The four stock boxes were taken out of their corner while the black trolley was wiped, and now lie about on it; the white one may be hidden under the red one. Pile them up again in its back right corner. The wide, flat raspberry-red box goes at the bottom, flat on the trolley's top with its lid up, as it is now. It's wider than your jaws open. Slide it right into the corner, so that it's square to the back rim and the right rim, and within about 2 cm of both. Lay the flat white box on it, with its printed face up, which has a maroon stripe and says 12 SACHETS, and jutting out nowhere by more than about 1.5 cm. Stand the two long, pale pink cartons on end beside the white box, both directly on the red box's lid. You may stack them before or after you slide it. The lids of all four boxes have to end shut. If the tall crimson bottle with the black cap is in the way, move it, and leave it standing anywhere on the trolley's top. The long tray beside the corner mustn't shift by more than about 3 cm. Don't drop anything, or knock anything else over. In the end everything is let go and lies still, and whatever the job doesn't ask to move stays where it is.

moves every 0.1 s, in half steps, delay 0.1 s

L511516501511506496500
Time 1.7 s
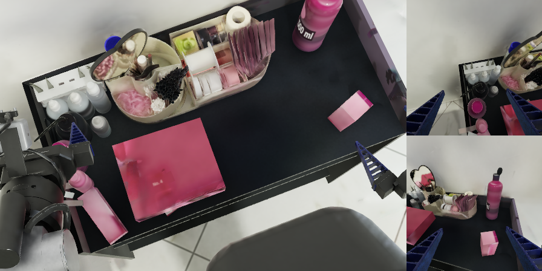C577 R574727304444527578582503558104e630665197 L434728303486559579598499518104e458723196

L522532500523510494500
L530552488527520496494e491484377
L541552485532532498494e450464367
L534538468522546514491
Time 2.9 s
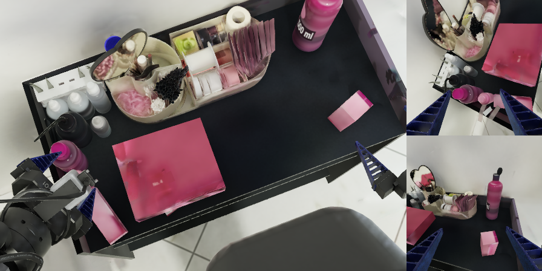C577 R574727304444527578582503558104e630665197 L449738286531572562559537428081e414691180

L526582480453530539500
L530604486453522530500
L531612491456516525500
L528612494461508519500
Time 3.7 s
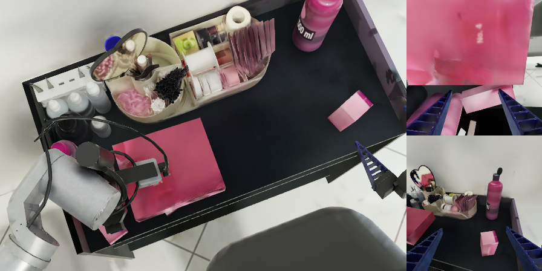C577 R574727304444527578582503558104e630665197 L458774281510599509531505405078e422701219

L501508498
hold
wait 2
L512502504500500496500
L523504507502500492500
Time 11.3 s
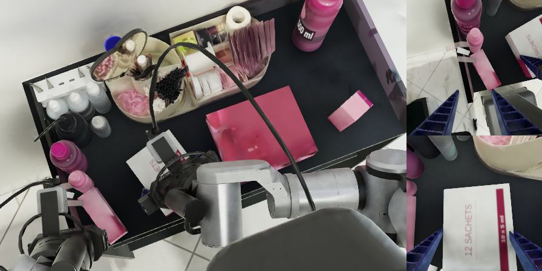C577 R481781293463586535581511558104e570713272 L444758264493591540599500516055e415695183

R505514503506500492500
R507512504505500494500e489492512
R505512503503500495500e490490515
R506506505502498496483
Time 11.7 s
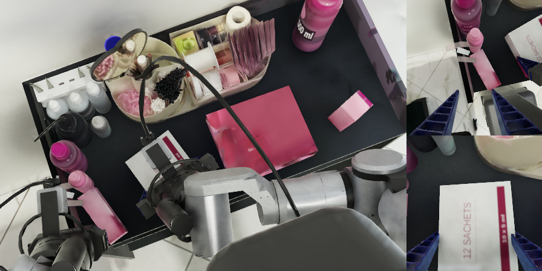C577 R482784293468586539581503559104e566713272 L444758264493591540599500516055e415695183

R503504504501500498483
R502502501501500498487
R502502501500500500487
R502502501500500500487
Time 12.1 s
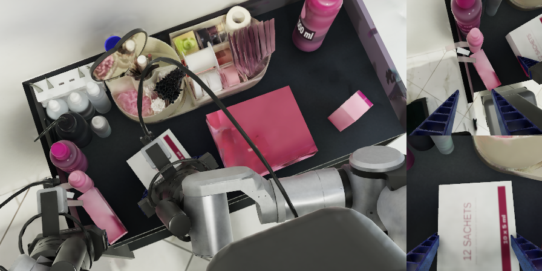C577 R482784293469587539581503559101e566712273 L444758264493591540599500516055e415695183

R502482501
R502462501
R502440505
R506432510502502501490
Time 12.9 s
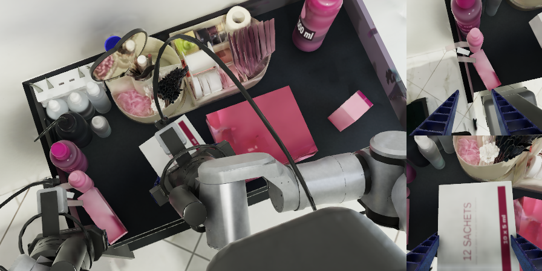C577 R493768298471587541584502555101e576708278 L444758264493591540599500516055e415695183

R593480538499512502490
R593486538499514502490
R588494535500516500490
R584500533502518501490
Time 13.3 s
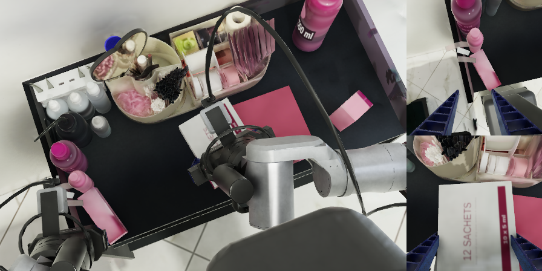C577 R510766305475587543588502547101e589706279 L444758264493591540599500516055e415695183

R558506523501518503490
R536508514499520502490
R511504505499512502490
R504500504
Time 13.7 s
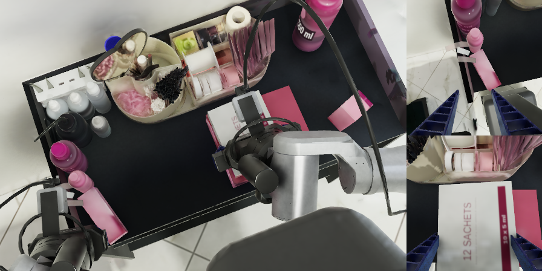C577 R521767309480587546593502536101e598704277 L444758264493591540599500516055e415695183

hold
hold
R499508502
R501520503
R501522503
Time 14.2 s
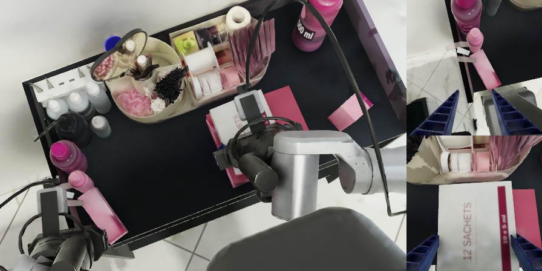C577 R522768309481587546594502535101e598704277 L444758264493591540599500516055e415695183

R501518498
R498514499
R498514499
R498508499500500500514
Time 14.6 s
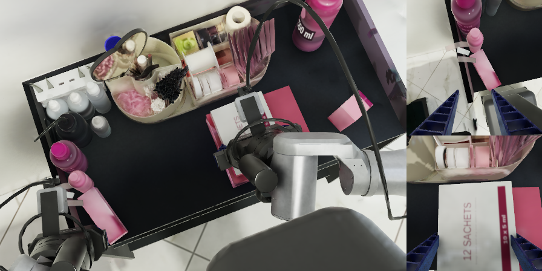C577 R522772310481587546594502534101e598705276 L444758264493591540599500516055e415695183

R499504497
R499502497
hold
hold
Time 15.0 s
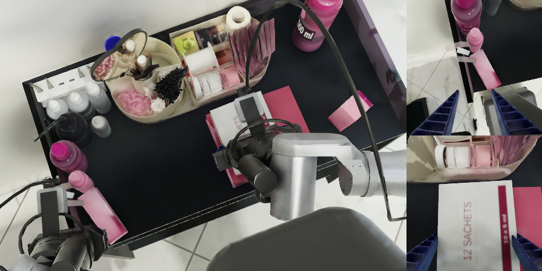C577 R522772310481587546594502535103e598705276 L444758264493591540599500516055e415695183

hold
R499480497
R500458500
R496434504
R497426505
R512432508499496497496
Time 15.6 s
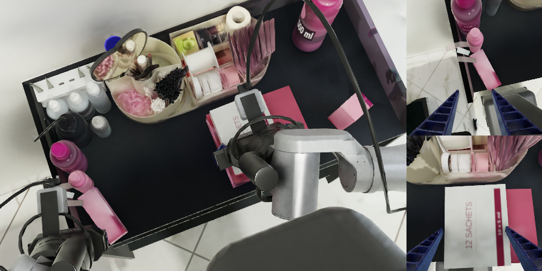C577 R522764309481587545594502535103e598703278 L444758264493591540599500516055e415695183

R527442509495492493500
R562456520491488491492
R588464529488488492494
R613476534489490490491 L508508506495490497500
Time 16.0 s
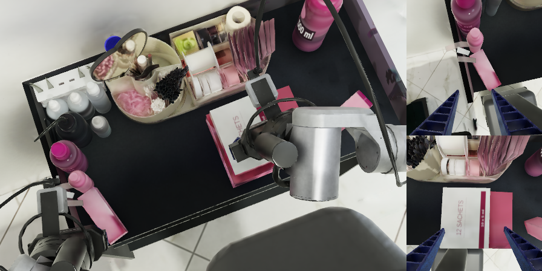C577 R531754310483591538591499541097e604695282 L444758264493591540599500516055e416695184

R615482534490488493494e598408484 L513518513492480494500
R622492534488486492492e591404474 L531526518490470493500
R625496536489486490494 L545532514488462496500
R617506534487486491493 L551538510490460497500
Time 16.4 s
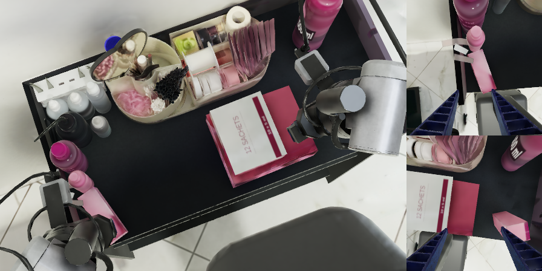C577 R554751316485595528586498552087e622678279 L448762266490594533594498533055e421703191

R609514533484484492495 L542544506494458499500
R579520526486486493500 L524540501496468500500e529522531
R549522518488488492500 L513532500496478500500e510506525
R517514506493492496500 L499516502499490502500
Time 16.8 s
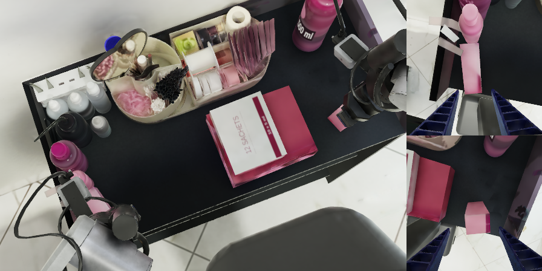C577 R573754321488598516579499562081e629668275 L455769268483595526582499557055e430712199

R504504504 L502506501
hold
hold
hold
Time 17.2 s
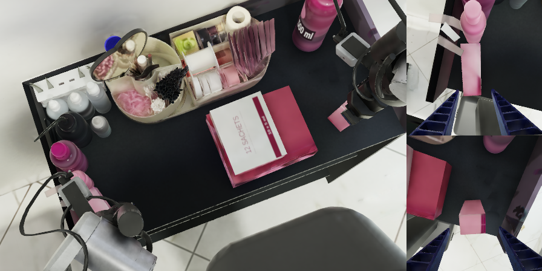C577 R575756322489598514577500563081e628669276 L456771268482595526581499559055e430712200

hold
R496516498 L495514497
R495532497 L491528495
R497540496 L490542493
R501540498 L492550494
R501538498 L496546494
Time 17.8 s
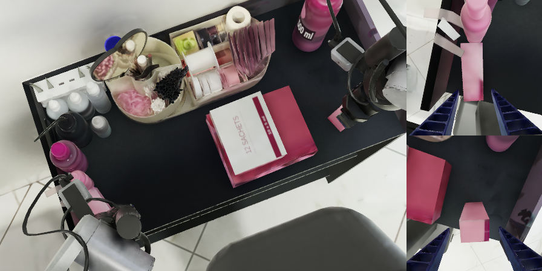C577 R574761322489598514577500564081e627673276 L455777268482595526581499559055e430712198

R501536498 L498538495e499500502
R501530498 L501528498e499498506
R503524499 L496522498
R502512501500500500460 L498512499499498502463
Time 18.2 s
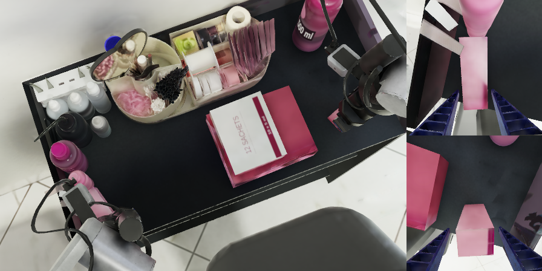C577 R573768322489598514577500564081e626676275 L454784267482595526581499559055e430712197

R502504501500500500460 L500506500497498501463
R500502500500500500460 L502502501498500499476
R500500500500500500476 L500500500500500500486
R500500500500500500482 L500500500500500500486
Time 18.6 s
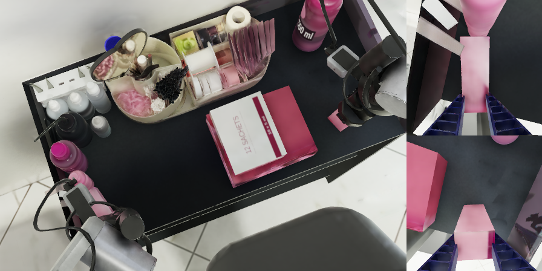C577 R574769322489598514577500564044e625677275 L454785267481595525580500560033e431712198

R500502500500500500482 L500500500500500500486
R500502500500500500481
R500484500 L513498497500504500490
R500468500 L523494494500510500490
R497454505501504498490 L527494500501532498490
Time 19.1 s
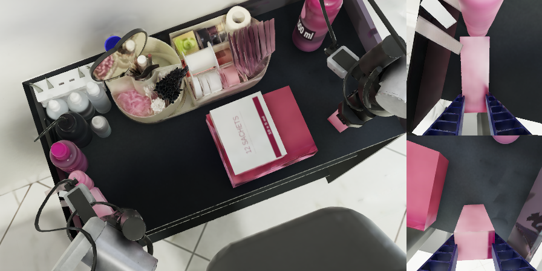C577 R574768321489599513577501564044e626676276 L455785267481595525581501558033e430712198

R492452507 L521494508501548498490
R479452510502506501490 L512492511502560501490
R473454513502510501490 L518490513502568501490
R453454517502514501490 L515494514500570500490
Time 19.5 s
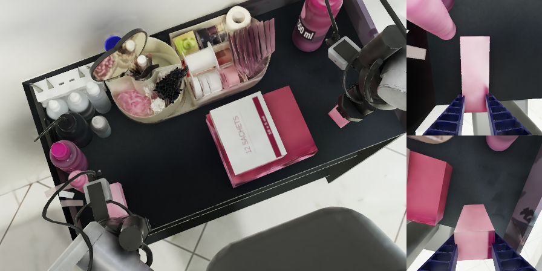C577 R571759322490599513580500560044e625673278 L460784268493595530597500524033e425707199

R438456516502514501490 L514496516500572500490
R426462514502514501490 L508500515501570503490
R422470512500516500490 L506502514502570501490e476470521
R422480512500516500490 L506502514502570501490e481474524
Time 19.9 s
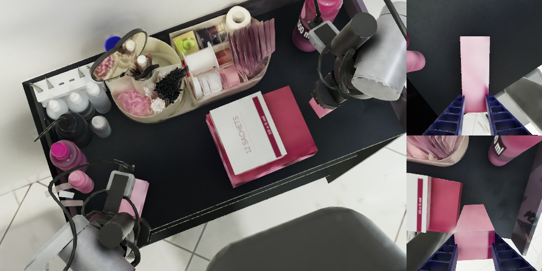C577 R557751325492599514587500549044e616677285 L464783270512595529593499464033e417699204

R427486512502516501490 L504502515502566501490
R436494506502514501490 L504502513500552500490
R445502503500512500490 L499502511499540502490
R459510502501512498490 L499506506501524503490
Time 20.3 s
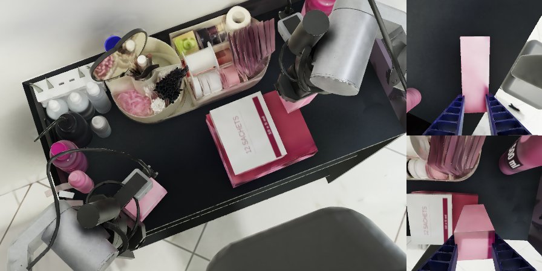C577 R544749326492598516592501540044e606681291 L465784272521595523574499433033e415695208

R470516501501510498490 L497510505502508501490
R487510498e491492509 L500508500500502500523
Re501486507 L500504500500500500523
R504496506 L501502498500500500517
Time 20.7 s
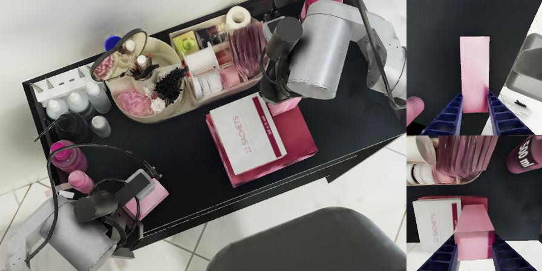C577 R539752326494599516594500535044e600683293 L465785273522595522569500428053e415694210

hold
hold
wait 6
R500512500
R500522500
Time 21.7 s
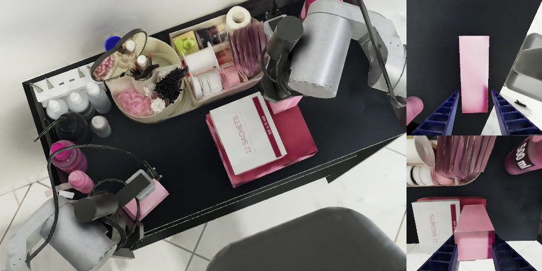C577 R539752326494598517594500535044e600682293 L465785273522595522569500428055e415694210

R502524496
R500520496
R499516497
R499516497
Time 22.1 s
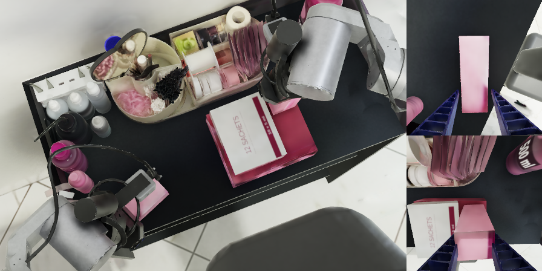C577 R540755326494598517594500535044e600683293 L465785273522595522569500428055e415694210

R499510497500500500523e502494501
R499506497500500500523e503492504
R502504496498500499518
hold
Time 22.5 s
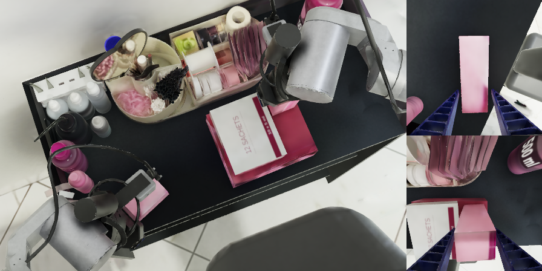C577 R539757326494598517594500535064e600683293 L465785273522595522569500428055e415694210

hold
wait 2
R501480498 L498480499
R501460498 L496458498
R498436504 L492440498
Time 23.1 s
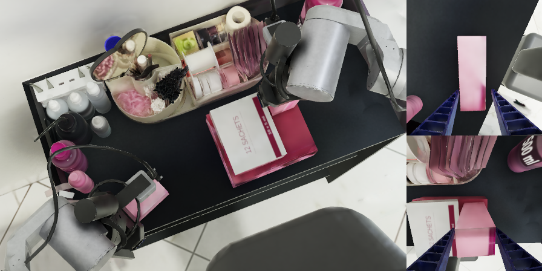C577 R540753325494599516594500535065e601681293 L465781272522595521569500428055e413692209

R498428504 L492432498
R492436498490498515500 L488434494505500498500
R488448494477496529500 L484440492509498496500
R478454486460504538500e525478495 L463452468510490494500
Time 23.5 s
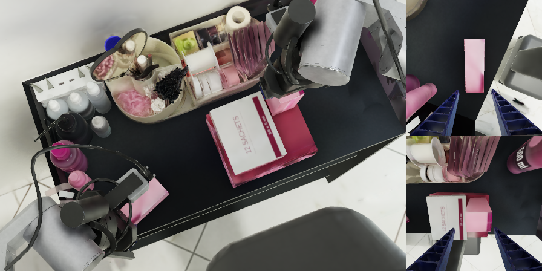C577 R538742324487599509593508537065e602677295 L463770271523594524570501428055e409685206

R463454475446510545500e510492498 L444456451511486492500
R442460464438522538505 L429460437508482493500
R421466451432532528505 L425460435508482493500e483382409
R407484440436536512505 L422460436505480494500e496368428
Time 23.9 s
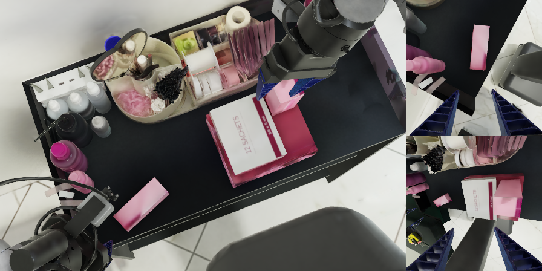C577 R528734316459588474588545516068e602677295 L451761262526591533577502436055e403668191

R403498440440538499500 L422460441505478494500
R399516433451536486500 L442466460504482496500
R402528437459536479500 L459478470501488498500
R406542437472534475500 L482488487
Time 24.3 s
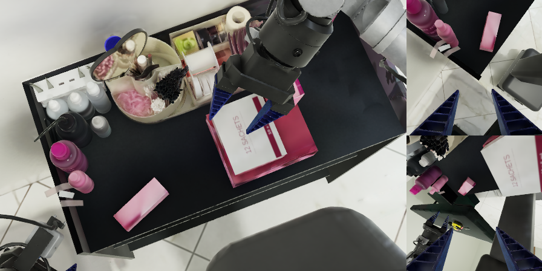C577 R508734304451574454587540472072e589684296 L438754252524588540585500448055e403644183

R410554439480534470500 L492498494
R413562441489532468505
R417568442497532467505
R424576446506530465500
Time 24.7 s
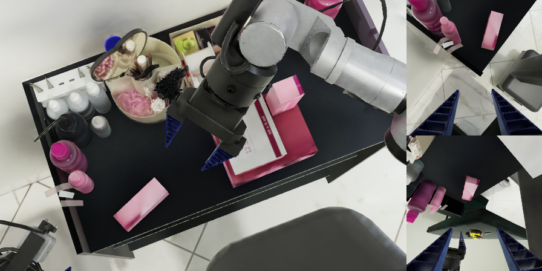C577 R490746292457580457582515445074e578689295 L436753251524588541586500449055e404639183

R430584449514526464500
R438584453520520465500
R448584460522518466500
R464562473517512475500
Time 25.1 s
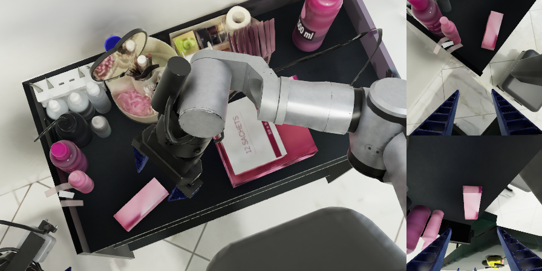C577 R477763283473593474571501430076e563692292 L436753251524588541586500449055e404639183

R476544481513506484500
R488522496506504492500
R496506496
hold
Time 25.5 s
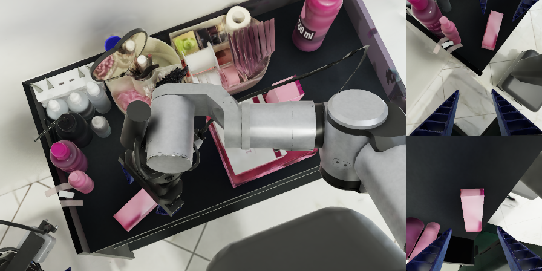C577 R472771280481597482568500427076e552693289 L436753251524588541586500449055e404639183

hold
hold
R498520499
R496542498
R502556496
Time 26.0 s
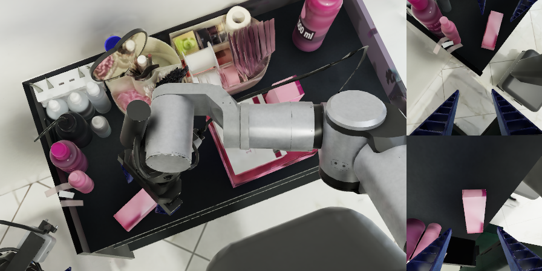C577 R472773280481597482568500427076e552693288 L436753251524588541586500449055e404639183

R501558498
R503546499
R503534499
R501518498500502500460
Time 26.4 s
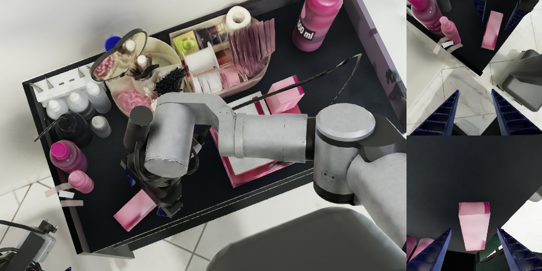C577 R472783280481597482568500427076e550697285 L436753251524588541586500449055e404639183

R501508498500500500460
R501502498500500500460
R501502498500500500476
R501502498500500500486
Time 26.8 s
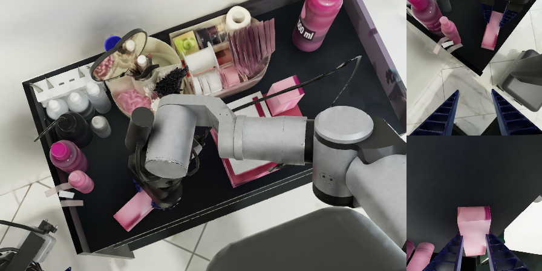C577 R472784280481597482568500426033e550697284 L436753251524588541586500449055e404639183

R501502498500500500487
R500500500500500500487
R500500500500500500487
R500478500
R500456500
R506440510509486505490e527470536
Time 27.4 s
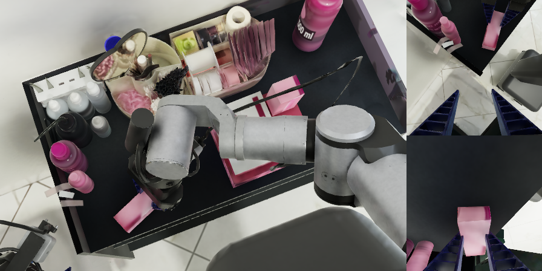C577 R472782280481597482567499426033e551696286 L436753251524588541586500449055e404639183

R513434518517474511490e539466542
R536434531531458518490
R550432539541444521490
R566434538547446522490
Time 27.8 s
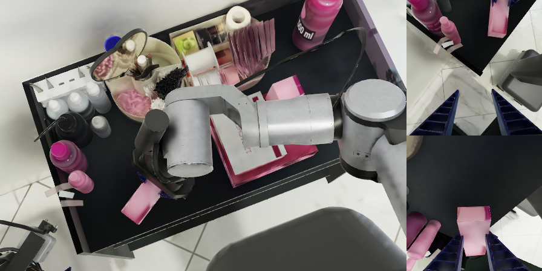C577 R478770285476597493582517445033e562690293 L436753251524588541586500449055e404639183

R571432536548450524490
R585438532547456522490
R588442531548464520490e638472489
R592448526549470518490e639476469
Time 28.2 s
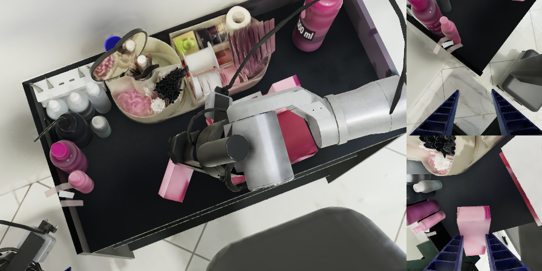C577 R493757295459590517589543485033e587682297 L436753251524588541586500449055e404639183

R592450526549474518490
R596456526551476515490
R602464525551480510490
R605474522555486506490
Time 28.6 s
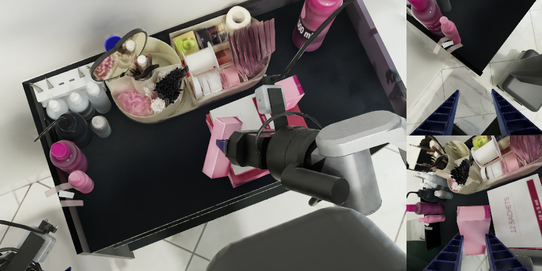C577 R512746303444572540582553521033e614675287 L436753251524588541586500449055e404639183

R607480523559488503490e597472397
R609496519565492495490e578494394
R613506524573496488490e556512398
R598524518573500479490e529548412
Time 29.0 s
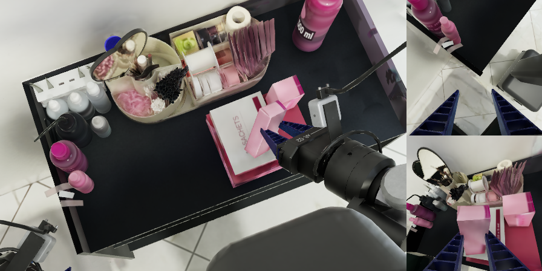C577 R530742309439549562579539547033e631672270 L436753251524588541586500449055e404639183

R587540515574504473490e510576418
R556544504553506475490e495576439
R531542496528508480490
R510512503515504492490
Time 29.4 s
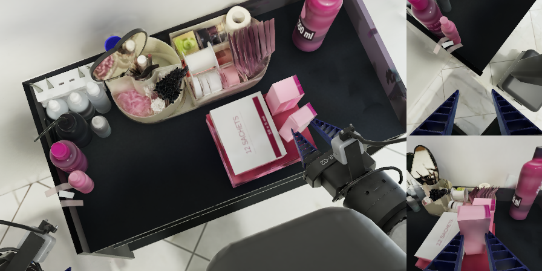C577 R544748311446528579583504555033e633682257 L436753251524588541586500449055e404639183

R504506500
R503500504
hold
hold
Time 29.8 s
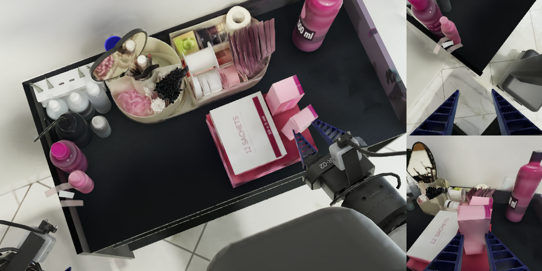C577 R544749311447526581584500555033e632686255 L436753251524588541586500449055e404639183

hold
R501516503
R504534502
R504536502
R502528501
R498518499
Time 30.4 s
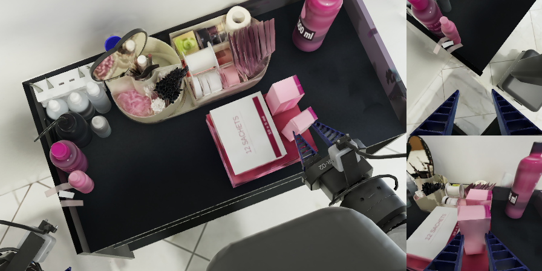C577 R545755312448526581584500554033e631689254 L436753251524588541586500449055e404639183

R498518499
R498510499500500500526
R500504500500502500526
R500502500498502499519
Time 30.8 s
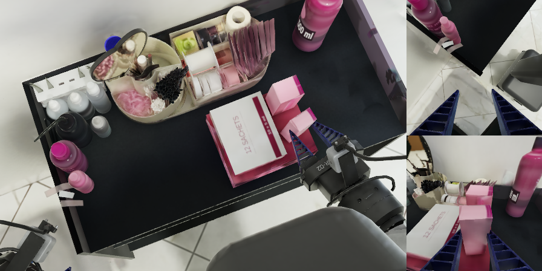C577 R545757312448525581584500554055e630690254 L436753251524588541586500449055e404639183

hold
hold
hold
hold
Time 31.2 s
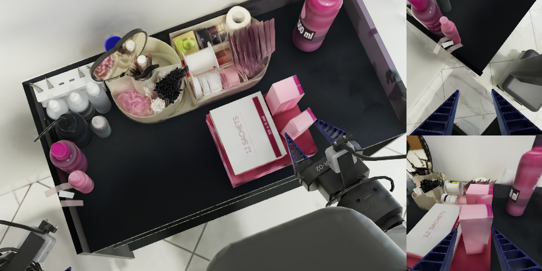C577 R545757312448526582584500554057e630690253 L436753251524588541586500449055e404639183

R513494484
R524488465
R529488447498498499500
R528486440
R501496436502482492500
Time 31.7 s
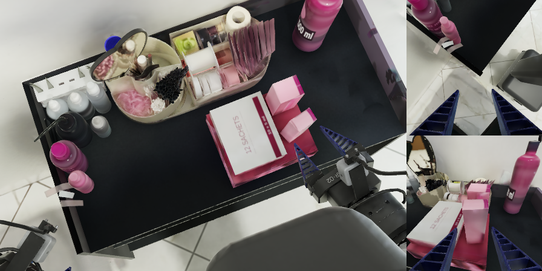C577 R550753303447525581584499555057e633686251 L436753251524588541586500449055e404639183

R473506433503468486500
R439506444505456473509e506484505
R413502456507448463509e501488516
R388490486507448454511
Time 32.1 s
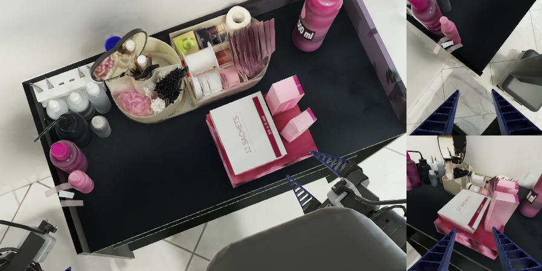C577 R541755292433533567566485574063e634683252 L436753251524588541586500449055e404639183

R374486506505450446507
R355484525502448434510e404522664
R336490532499440419507e335520712
R337510530489434398509e267502734
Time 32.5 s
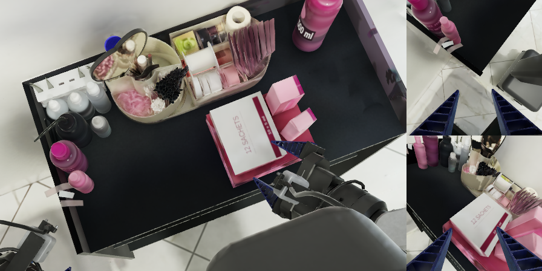C577 R525755296433552553542468585075e627685265 L436753251524588541586500449055e404639183

R338528523483428379506e202478730
R362554507474424366506e169462698
R386568494466422355500e143450653
R423582475456426357500e151454597
